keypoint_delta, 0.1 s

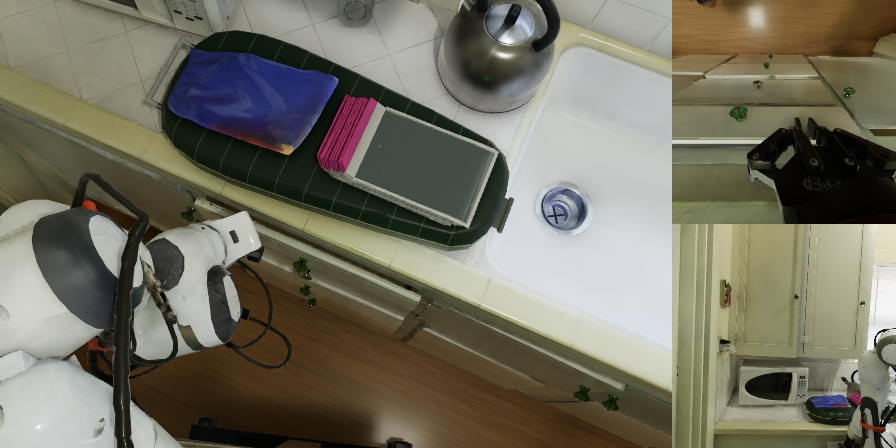R -177 1114 300, 16 92 36, -91 0 41, 21. Camera 997, 0 96 28, 100 0 0

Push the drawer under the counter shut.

R505499510500498508508498504
